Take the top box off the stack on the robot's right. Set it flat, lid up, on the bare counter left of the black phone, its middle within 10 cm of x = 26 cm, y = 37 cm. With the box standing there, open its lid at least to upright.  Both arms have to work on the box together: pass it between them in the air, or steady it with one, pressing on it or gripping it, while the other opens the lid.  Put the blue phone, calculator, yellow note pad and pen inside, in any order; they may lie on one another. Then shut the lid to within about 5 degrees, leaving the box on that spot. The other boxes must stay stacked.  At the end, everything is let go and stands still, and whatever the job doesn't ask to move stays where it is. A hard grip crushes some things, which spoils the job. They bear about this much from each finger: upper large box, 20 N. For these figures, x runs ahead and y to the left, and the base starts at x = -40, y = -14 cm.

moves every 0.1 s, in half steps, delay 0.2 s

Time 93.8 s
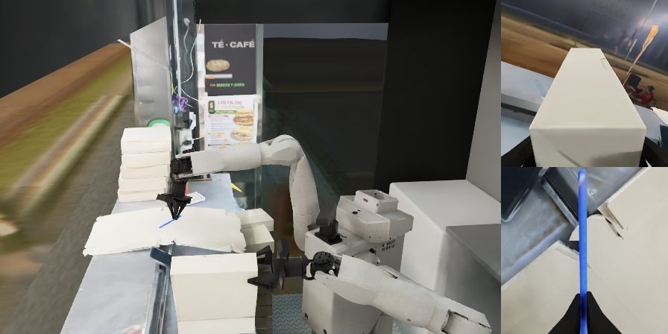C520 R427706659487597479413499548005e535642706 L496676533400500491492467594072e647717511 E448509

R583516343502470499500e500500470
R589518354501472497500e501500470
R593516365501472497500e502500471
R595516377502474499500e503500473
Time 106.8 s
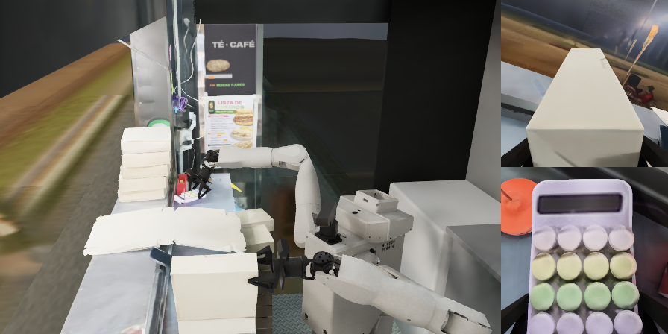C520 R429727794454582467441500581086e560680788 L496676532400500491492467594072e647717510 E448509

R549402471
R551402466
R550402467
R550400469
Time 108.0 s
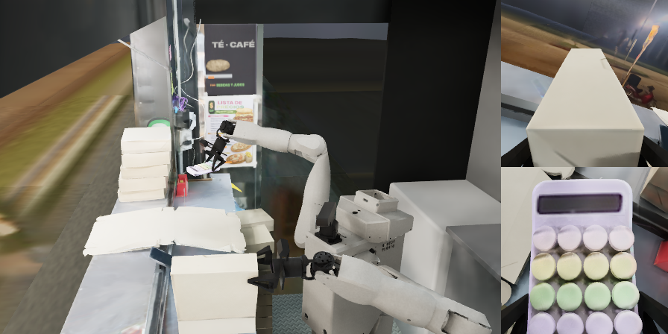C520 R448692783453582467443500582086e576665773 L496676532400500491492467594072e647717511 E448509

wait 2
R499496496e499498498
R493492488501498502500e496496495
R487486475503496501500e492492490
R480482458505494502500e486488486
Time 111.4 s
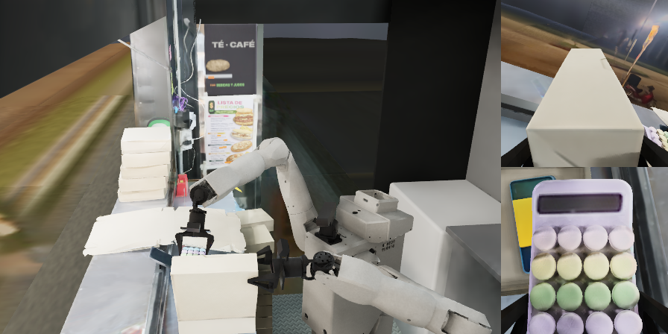C520 R453709593493583445400493502086e519649711 L496676532400500491492467594072e647717511 E448509

R546534445500490494500e477512472
R541528455500492494500e481510477
R532520465498494494500e486508484
R523514476e490506489
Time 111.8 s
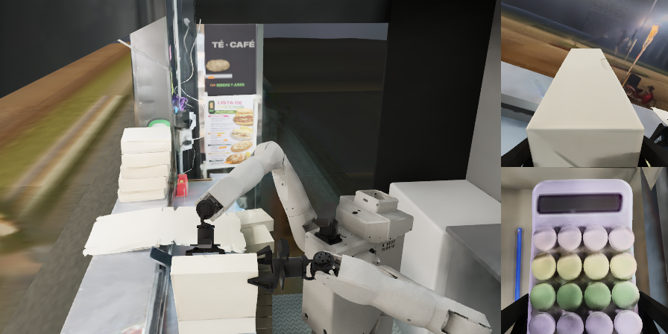C520 R463715581502583444400498494086e515651705 L496676532400500491492467594072e647717511 E448509

R513510489e493504494
R505504496e496502500
hold
R497498503
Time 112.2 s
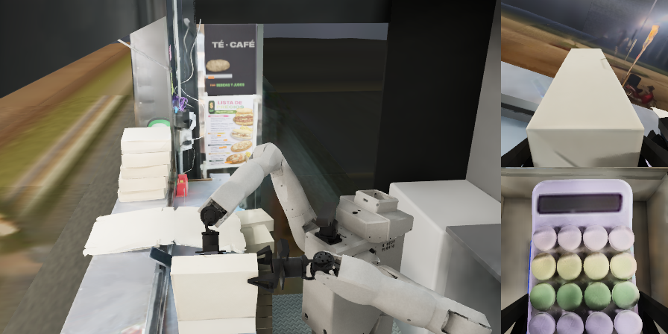C520 R467717577503582444400499493086e513652703 L496676532400500491492467594072e647717511 E448509

R497498503
R497498503
R497498503
R498498501
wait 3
R498530501e492506496
R498586501e481512488
R503608501e475516486
R508580505504498494500e480512486
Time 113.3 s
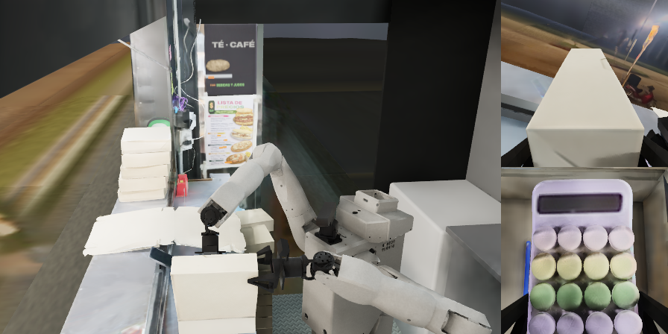C520 R466723577501581442400496493086e511653703 L496676532400500491492467594072e647717511 E448509

R507532502502498495500
R501498497
R503496497
hold
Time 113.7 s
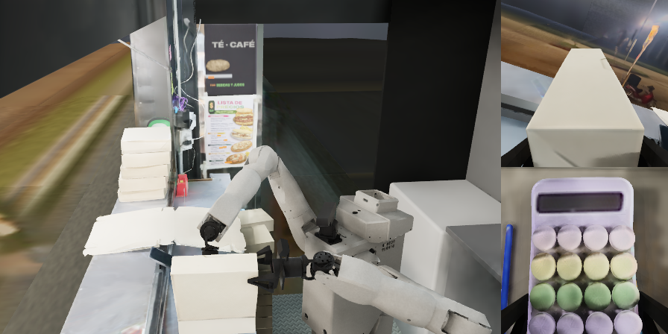C520 R467732578504583444400500493086e509655702 L496676532400500491492467594072e647717511 E448509

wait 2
R501500497500500500514
R500500500500500500505
hold
R501504502
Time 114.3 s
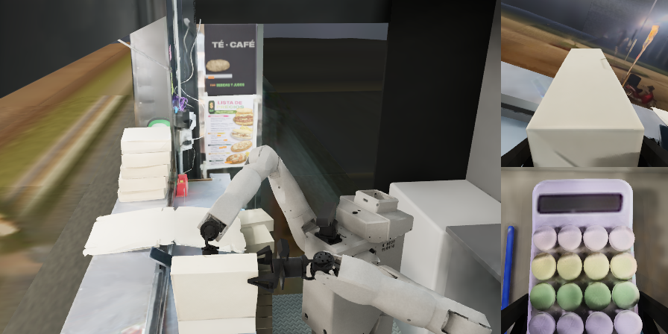C520 R466731577504582443400499493088e509654702 L496676532400500491492467594072e647717511 E448509

R503506501
R501504502
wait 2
R500474506
R502442510
R500430511
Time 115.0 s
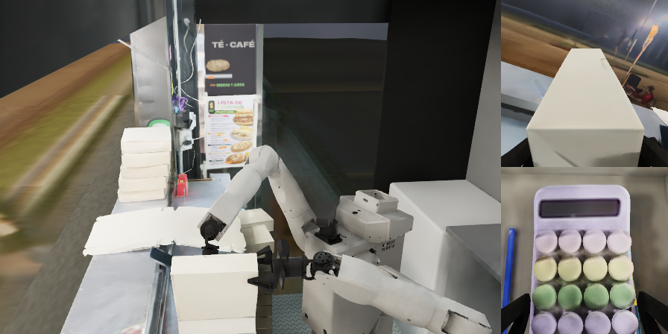C520 R467731578505582443400500492089e510654703 L496676532400500491492467594072e647717511 E448509

R500434528e509496546 L499498520489500498500
R504450550e507500564 L498494539478500498500
R499460556 L497492548476500498500
R498470563 L495494551476500498500
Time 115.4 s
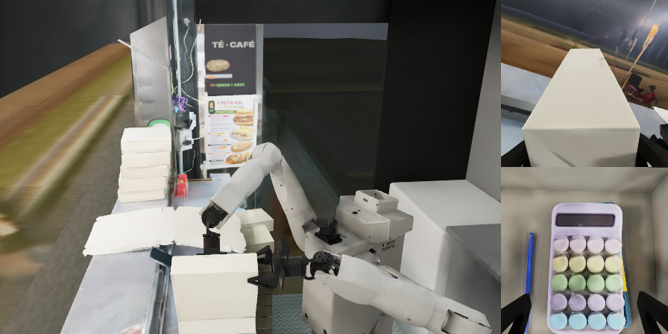C520 R469718581505582443400499491089e513652708 L496676535400499491491473596072e647716511 E448509

R507470566 L497496548475500496500
R513470570 L497498548475502496500
R509466569 L497500548474502499500
R506468573 L497504548474500499500
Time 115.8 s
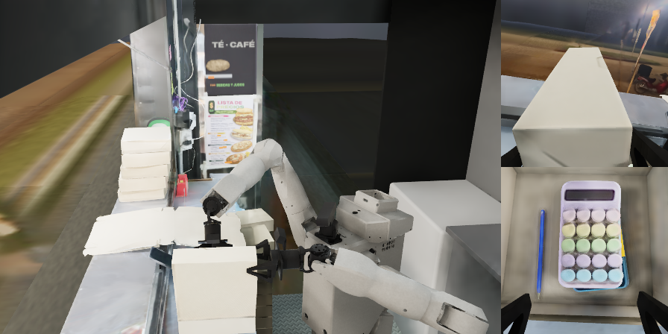C520 R469713594504582443400500492089e516652720 L495675544400499491491490599072e645712511 E448509

R507472570e542494555 L497506548475500496500
R509470569e547492551 L495508549475502496500
R508468567 L496510546473500497500e481486501
R515466563 L496512546473500497500
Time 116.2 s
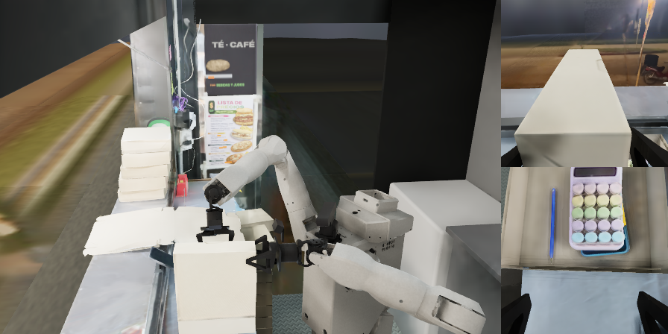C520 R468708609504582443400501494089e522652732 L495675554400498492491508599072e642709512 E448509

R510466569 L494518547476502498500
R504470573e545502552 L493522545475500496500
R509470569e548500544 L496522542475500496500
R510468567 L497518544475500496500
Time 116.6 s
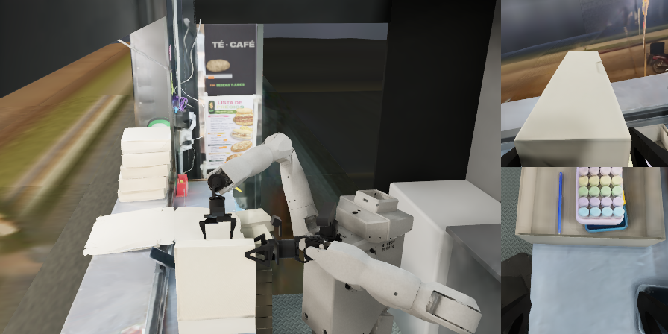C520 R471702622505582443400501493089e530653742 L494679562400498491491525596072e639705513 E448509

R515466563 L497520544476500498500
R512468566 L497522544476502498500
R503482542e534502522 L497532548469502497500
R503494514e525492499 L495538551464500496500
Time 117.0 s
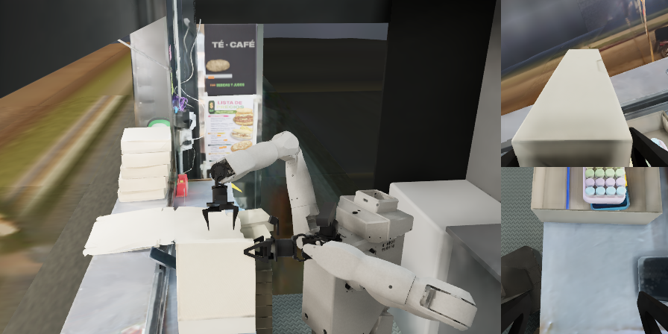C520 R472696635504582443400499492089e537653749 L493682570400498492492542591072e635701514 E448509

R504500499 L495544555462500495500
R505502496 L496548557462500495500
L497550550463500497500
L497554548463502497500
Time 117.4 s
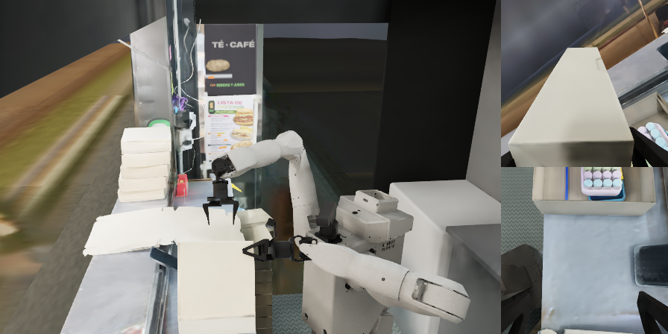C520 R472695638502582443400498493089e541653751 L492691580400499491493564577072e631697516 E448509

L496556542463502497500
Re512492491 L498558539463500497500
Re513492489 L498560535463500497500
L497562533462502495500e463484509
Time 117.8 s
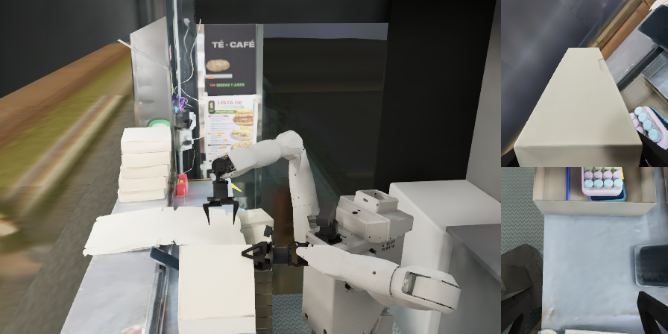C520 R473695637504582442400499492089e541653751 L491702587400498492494582557072e625692518 E448509

L516546537471500496500e476484511
L532534541480500497500
L533526532484502497500
L524520519485500499500
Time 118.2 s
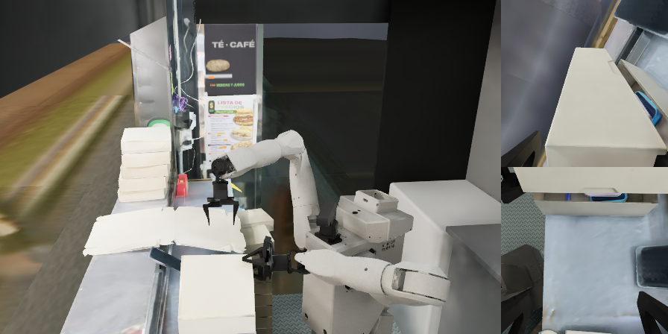C520 R473695638503582443400499493089e542652750 L494712594400499492496592538072e620688520 E448509

L522514507489500500500e512482510
L522512502494500500500e519482510
L539496507
L547492510
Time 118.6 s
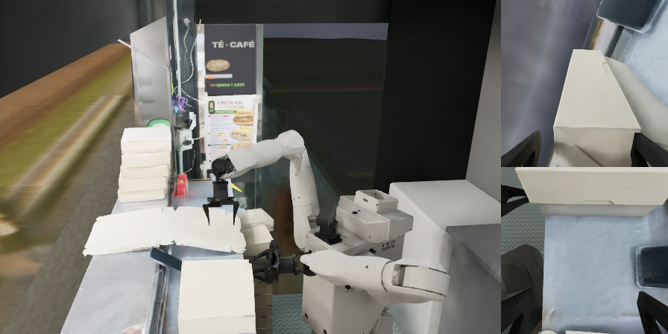C520 R473695637503582443400499493089e542652750 L499717595400501491498595531072e622686522 E448509

L539494502
L531496497
Re508494493 L527496498e533490509
Re508494493 L523492500502498499500e532486512
